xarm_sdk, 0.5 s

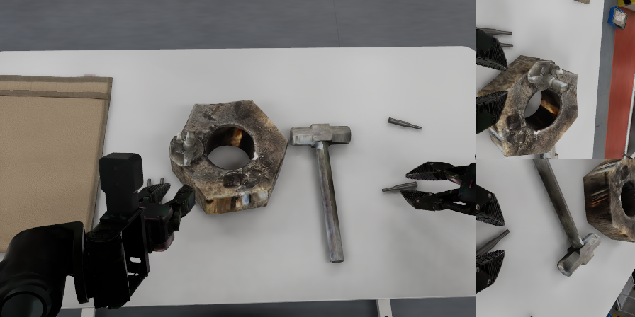R 462 -365 51, 35 61 -71, 87 -49 1, 34. L 425 87 136, 68 -22 -70, -13 -97 18, 28. Camera 149 -4 864, 42 -3 -91, -2 -100 2
right.set_servo_cartesian([462.4, -365.4, 50.8, 179.3, -45.1, 61.2])
right.set_gripper_position(309)
left.set_servo_cartesian([425.2, 87.1, 136.3, 165.2, -43.8, 2.6])
left.set_gripper_position(251)

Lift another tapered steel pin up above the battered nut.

right.set_servo_cartesian([462.4, -366.9, 49.5, 179.9, -44.8, 65.1])
right.set_gripper_position(303)
left.set_servo_cartesian([423.5, 81.1, 136.2, 165.8, -43.8, 1.8])
left.set_gripper_position(258)
